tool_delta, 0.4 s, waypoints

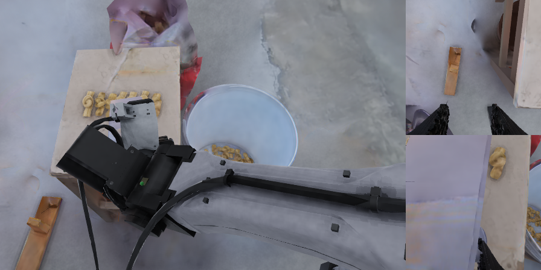R -75 471 221, -14 72 68, 98 -1 21, 9. L -356 418 262, -1 98 21, 100 0 4, 36. Camera 553, 6 88 47, 100 -7 0

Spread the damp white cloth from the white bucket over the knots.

R473553519500503500491 L500503500500500500499
